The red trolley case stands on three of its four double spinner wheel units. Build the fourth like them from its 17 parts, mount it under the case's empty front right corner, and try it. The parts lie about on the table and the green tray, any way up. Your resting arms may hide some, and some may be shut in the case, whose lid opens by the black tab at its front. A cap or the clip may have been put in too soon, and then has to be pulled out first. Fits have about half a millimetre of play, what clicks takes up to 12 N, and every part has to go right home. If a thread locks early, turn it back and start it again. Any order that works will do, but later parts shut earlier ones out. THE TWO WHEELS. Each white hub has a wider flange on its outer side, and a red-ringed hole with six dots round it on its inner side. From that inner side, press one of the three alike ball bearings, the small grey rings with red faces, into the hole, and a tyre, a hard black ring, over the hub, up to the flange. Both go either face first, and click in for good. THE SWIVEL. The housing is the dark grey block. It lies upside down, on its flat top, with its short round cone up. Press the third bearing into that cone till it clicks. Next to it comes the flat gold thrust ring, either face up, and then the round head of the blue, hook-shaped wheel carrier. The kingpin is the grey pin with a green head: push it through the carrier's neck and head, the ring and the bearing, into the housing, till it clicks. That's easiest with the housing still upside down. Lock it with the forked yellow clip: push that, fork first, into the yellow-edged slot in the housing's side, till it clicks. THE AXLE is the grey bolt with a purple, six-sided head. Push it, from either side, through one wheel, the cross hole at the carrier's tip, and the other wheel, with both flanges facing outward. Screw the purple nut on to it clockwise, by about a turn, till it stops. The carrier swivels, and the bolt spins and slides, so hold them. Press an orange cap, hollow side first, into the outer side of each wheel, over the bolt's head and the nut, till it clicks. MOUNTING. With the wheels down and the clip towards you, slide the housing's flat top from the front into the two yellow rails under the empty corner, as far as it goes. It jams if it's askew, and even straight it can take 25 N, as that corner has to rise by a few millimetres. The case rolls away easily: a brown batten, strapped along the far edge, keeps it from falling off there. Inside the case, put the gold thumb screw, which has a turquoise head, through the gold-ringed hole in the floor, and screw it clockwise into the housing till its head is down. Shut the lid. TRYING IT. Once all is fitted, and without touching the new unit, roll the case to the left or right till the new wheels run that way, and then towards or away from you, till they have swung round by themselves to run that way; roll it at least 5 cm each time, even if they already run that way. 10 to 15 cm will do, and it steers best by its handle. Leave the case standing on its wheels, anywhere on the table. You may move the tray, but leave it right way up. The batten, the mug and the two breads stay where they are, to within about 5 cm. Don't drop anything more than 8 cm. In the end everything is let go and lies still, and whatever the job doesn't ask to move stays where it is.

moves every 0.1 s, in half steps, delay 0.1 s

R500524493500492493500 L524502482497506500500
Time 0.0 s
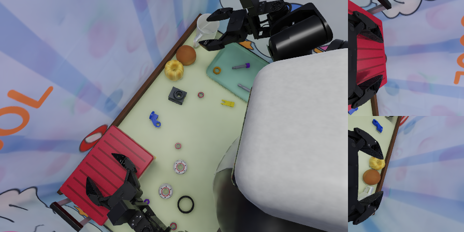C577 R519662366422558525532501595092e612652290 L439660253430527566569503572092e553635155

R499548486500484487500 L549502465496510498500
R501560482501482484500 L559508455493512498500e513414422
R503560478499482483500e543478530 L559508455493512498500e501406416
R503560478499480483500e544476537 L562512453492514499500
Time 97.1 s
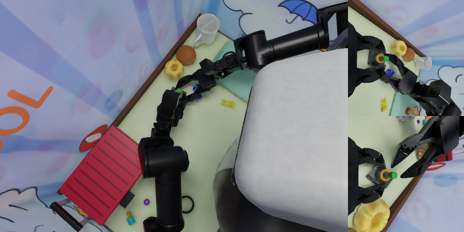C577 R501711322424558471465500594049e622622342 L503696321524560576595500470036e499655191

L504510512e487498510
L500510510
L501508504498502501471
L502500503500502500471
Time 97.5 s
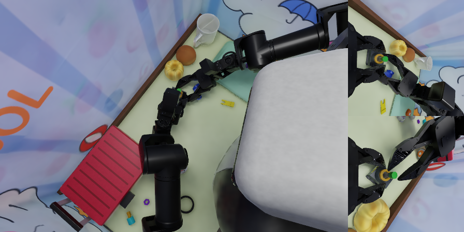C577 R501711322424558471465500594049e622622342 L504698323524560576595500470029e498655192

L501498502500500500478
L500500500500500500490
L500500500500500500490
L500500500500500500490
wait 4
L500496500
L500492500
L500490500
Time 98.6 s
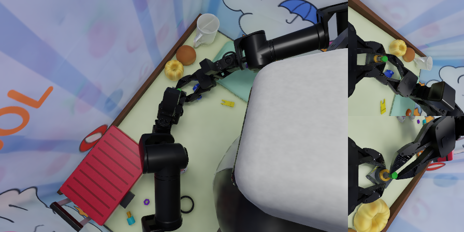C577 R501711322424558471465500594049e622622342 L504697323524561576595500470017e498655192

L501488502
L501488502
L501488502
L501480502
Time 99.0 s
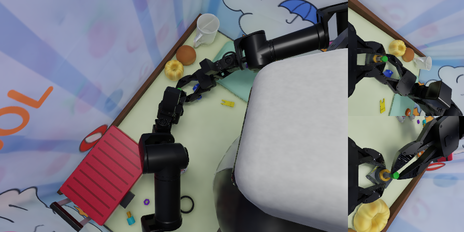C577 R501711322424558471465500594049e622622342 L504696323524561576595500470017e497655193

L500472503
L500464503e482494506
L500462503e482494506
L498464501
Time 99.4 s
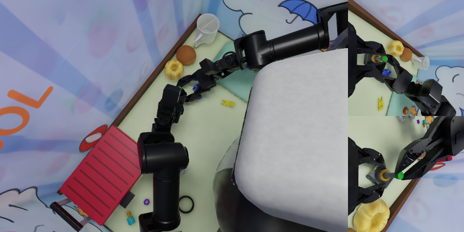C577 R501711322424558471465500594049e622622342 L504691323524561576595500470017e496654193

L500466500
L501462502
L500460503
L498474504
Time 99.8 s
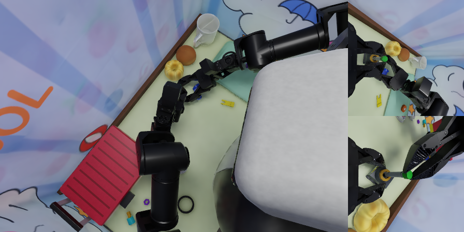C577 R501711322424558471465500594049e622622342 L504683323524561576595500470017e494654195

L498490504
hold
hold
R500500500500500500514 L498500471500494500490
